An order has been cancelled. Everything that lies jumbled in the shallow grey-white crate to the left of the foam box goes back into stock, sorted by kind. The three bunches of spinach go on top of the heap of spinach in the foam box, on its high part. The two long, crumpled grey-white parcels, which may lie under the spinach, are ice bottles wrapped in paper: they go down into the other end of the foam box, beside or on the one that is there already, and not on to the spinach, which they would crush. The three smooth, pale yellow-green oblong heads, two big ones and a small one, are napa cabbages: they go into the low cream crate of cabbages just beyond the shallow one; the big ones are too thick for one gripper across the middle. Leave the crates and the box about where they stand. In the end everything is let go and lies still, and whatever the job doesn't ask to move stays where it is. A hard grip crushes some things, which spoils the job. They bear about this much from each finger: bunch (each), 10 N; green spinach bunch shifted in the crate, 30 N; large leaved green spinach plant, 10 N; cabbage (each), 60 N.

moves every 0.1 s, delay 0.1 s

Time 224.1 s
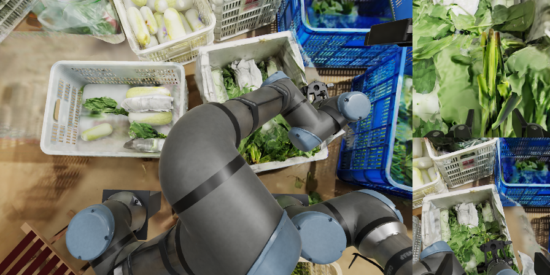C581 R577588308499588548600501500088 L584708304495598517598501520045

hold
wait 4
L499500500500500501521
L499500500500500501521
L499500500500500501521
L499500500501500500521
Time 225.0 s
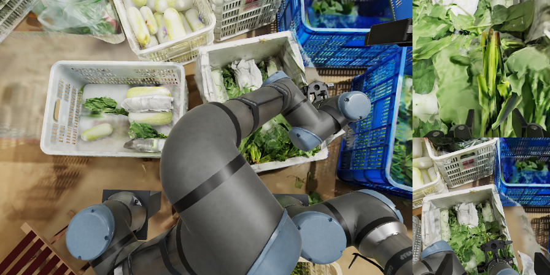C581 R577588308499588548600501500088 L584708305495598517598502520051

L500500500501500500507
hold
hold
hold
hold
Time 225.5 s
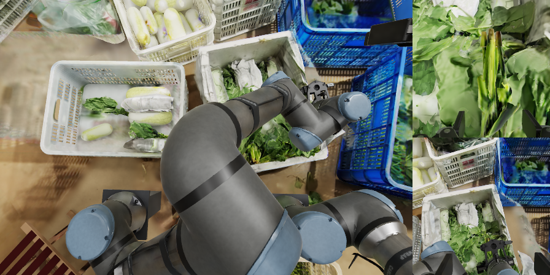C581 R577588308499588548600501500088 L584708305495598517598502520065

hold
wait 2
L499472495499500500522
L498444491499500500522
L481425489499505501522
L463415490500510501522
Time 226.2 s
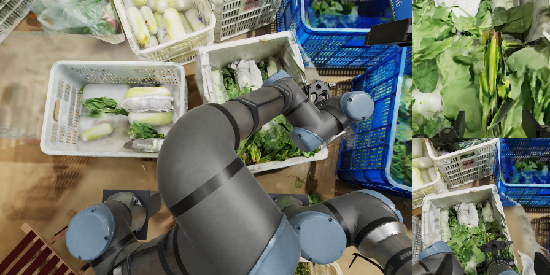C581 R577588308499588548600501500088 L583703304495598517598502520072

L437431495500518503508
L415450501500525504500
L400473506500529505500
L391490510500531505500
L387501512499532505500
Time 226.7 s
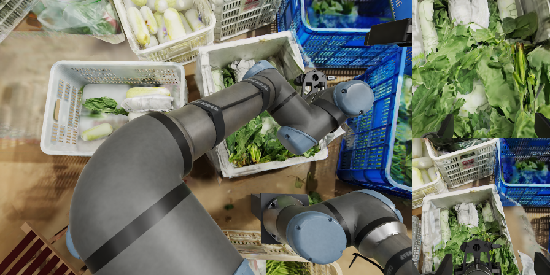C581 R577588308499588548600501500088 L565685303495598518600505501087

L385507513499532505500
L385510513499532505500
L385511513499532505500
L384511513500532505500
L384512513500532505500
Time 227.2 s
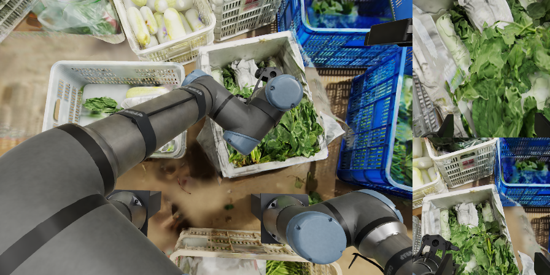C581 R577588308499588548600501500088 L531687307496598518594510468087

L384512513500532505500
L385512513500532505500
L385512513499532505500
L385512513499532505500
L385512513499531505500
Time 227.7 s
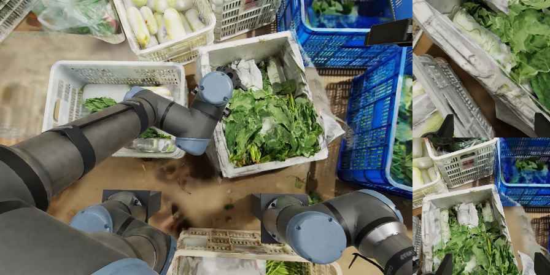C581 R577588308499588548600501500088 L496691312497598519578514439087

L385512513500531505500
L384512513500531505500
L384512513500532505500
L384512513500532505500
L384512513500532505500
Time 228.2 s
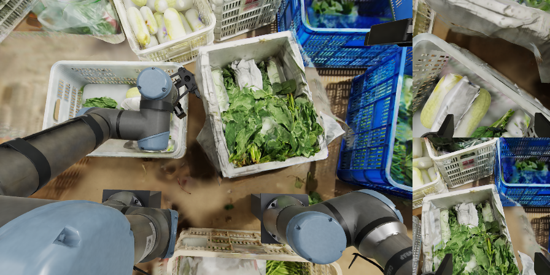C581 R577588308499588548600501500088 L462694316498598519553517417087

L386516514500532505500
L387521514499533505500
L396538516499530505500
L405554518499527504500
L427574521500520503500
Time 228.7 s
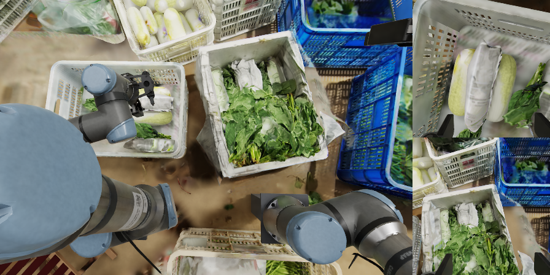C581 R577588308499588548600501500088 L428700321500598519521518404087

L448590522500513502500
L468574517500507501500
L482554511500503500500
L491532506
L495516503
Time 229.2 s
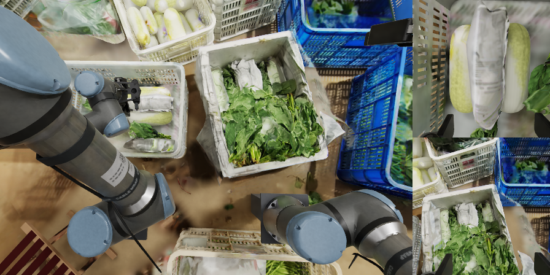C581 R577588308499588548600501500088 L413721326500598519508518402087

L497507502
L498503502
L498501501
hold
hold
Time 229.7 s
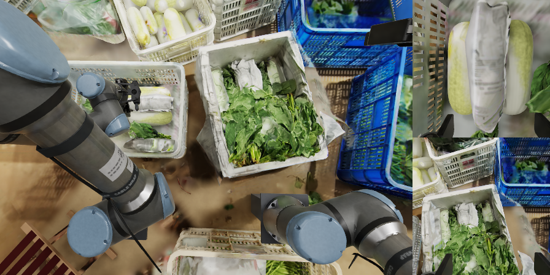C581 R577588308499588548600501500088 L412725327501598519508518402087

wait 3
L510517504
L519535508
L525554512
L529567514
L524567513
L519563512
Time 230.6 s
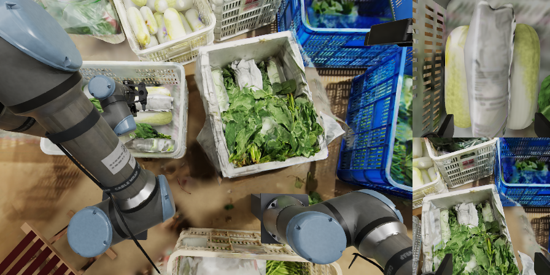C581 R577588308499588548600501500088 L417735330501598519508519402087

L512553509
L508544507
L504536505
L503532505
L502529504
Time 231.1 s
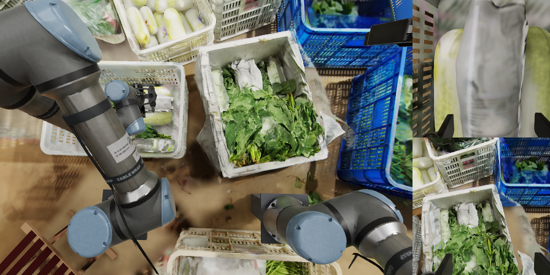C581 R577588308499588548600501500088 L421750333501598519508519402087

L501527504
L501521503
L501514502
L501509501
L501505500
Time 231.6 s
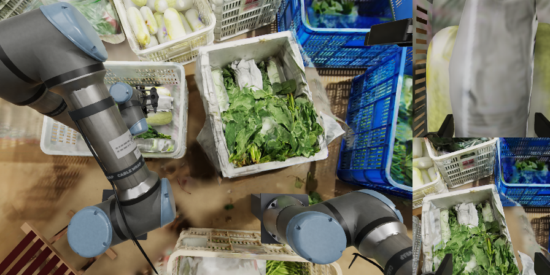C581 R577588308499588548600501500088 L421757334501598519508519402087

L501503499
L501502499
L501502499
hold
hold
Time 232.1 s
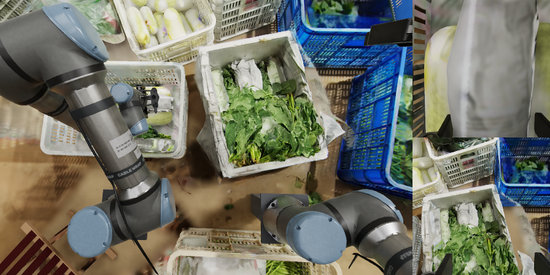C581 R577588308499588548600501500088 L421758334501598519508519402087

hold
hold
hold
L500498500500501500463
L500497500500501500463
L500496500500501500463
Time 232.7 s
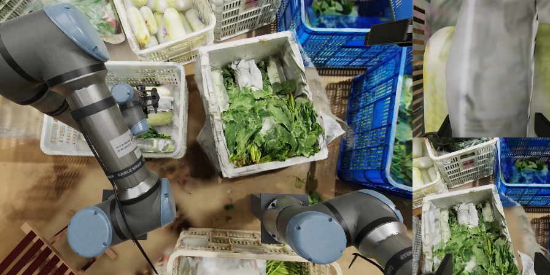C581 R577588308499588548600501500088 L421758334501598519508518402087

L500494500
L500495500500500500471
L499496501500500500471
L499497501501500500472
L499498501
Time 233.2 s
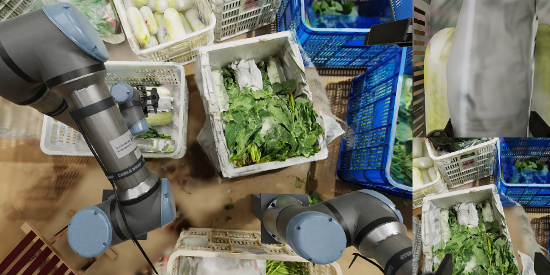C581 R577588308499588548600501500088 L421757334501598518507518402078

L499498501
L499498501
hold
hold
hold
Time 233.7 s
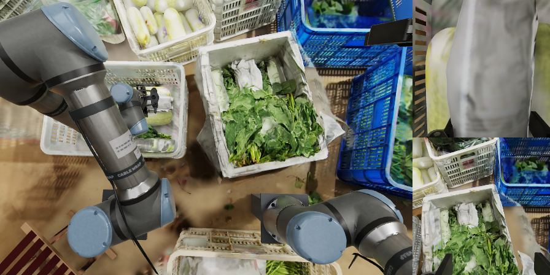C581 R577588308499588548600501500088 L421757334501598519507519402078

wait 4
L501492498
L501483496
L500465492
L500450489
L500430486
L500415483
L500404480
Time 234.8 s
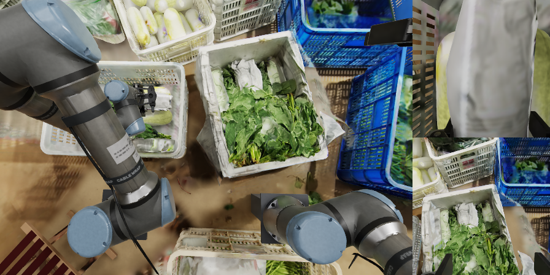C581 R577588308499588548600501500088 L421745332501598519507519402078

L500397478
L503394478
L506392479
L523399486500499500490
L539405494
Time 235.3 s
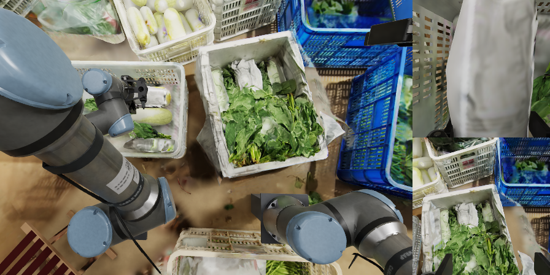C581 R577588308499588548600501500088 L421714326501598519507519402078

L562427506502497501490
L579446517503497502490
L591466527504496503490
L598481533504496503490
L602490537504496503490
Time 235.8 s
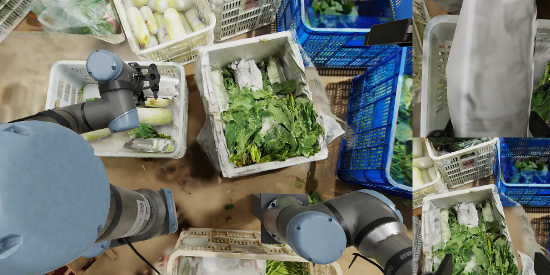C581 R577588308499588548600501500088 L439693329499598521509521403078

L605496538503496503490
L606499539503496503490
L607501539504496503490
L607501539504497503490
L607502539504497502490
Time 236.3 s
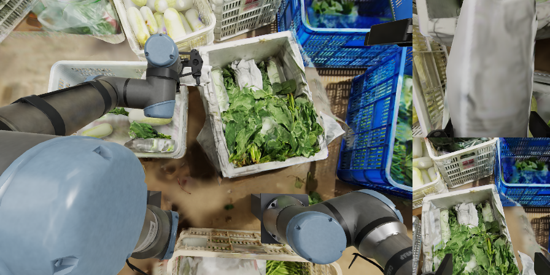C581 R577588308499588548600501500088 L470691340495597525513525404078

L607502539504497502490
L607502539504496502490
L607502539504496503490
L607502539504496503490
L607502539504496503490
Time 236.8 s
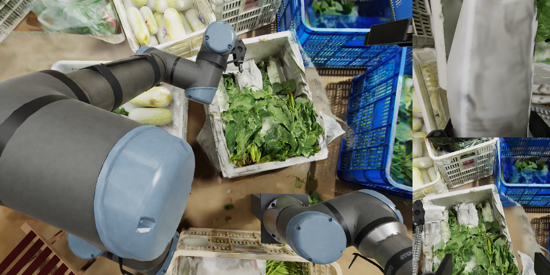C581 R577588308499588548600501500088 L501692352492595528516529406078

L607503539504496503490
L603513539504496503490
L600523540504496503490
L584545538503497503490
L569565537502498502490
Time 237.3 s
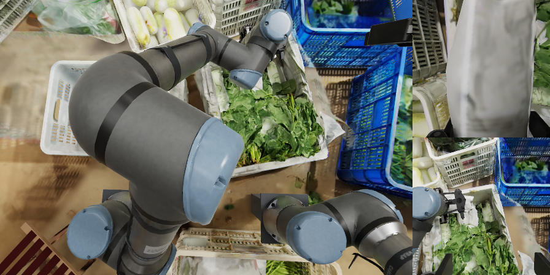C581 R577588308499588548600501500088 L532694364488594532519534408078

L545584531
L526597527
L511601523
L502602520
L498588516
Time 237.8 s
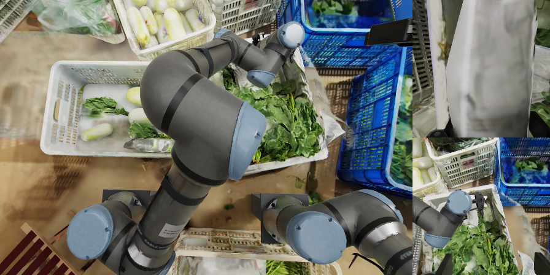C581 R577588308499588548600501500088 L546717373486593533519535408078

L495575513
L496559510
L497547508
L498532505
L498521503
